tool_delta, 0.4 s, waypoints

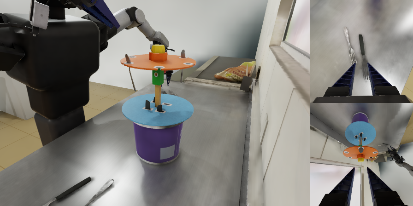R -100 9 465, 60 71 37, -55 3 84, 40. L 65 380 1125, 11 80 -59, -99 4 -13, 40. Camera 424, 0 41 91, 100 0 0

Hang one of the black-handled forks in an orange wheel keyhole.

R500500500500500500501 L475511487502495488501
